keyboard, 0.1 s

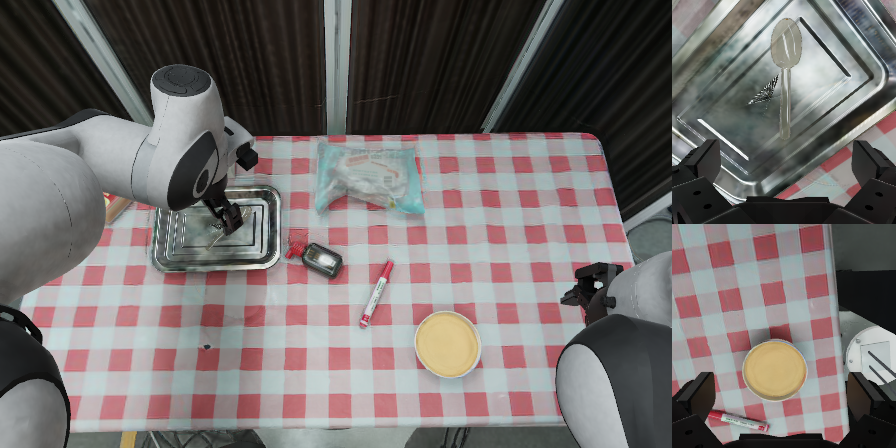R 293 585 84, -2 100 0, -15 -1 -99, 85. L -229 779 334, -12 98 -13, 74 0 -67, 85. Camera 882, 0 93 38, 100 0 0

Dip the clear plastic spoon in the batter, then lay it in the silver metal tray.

esc
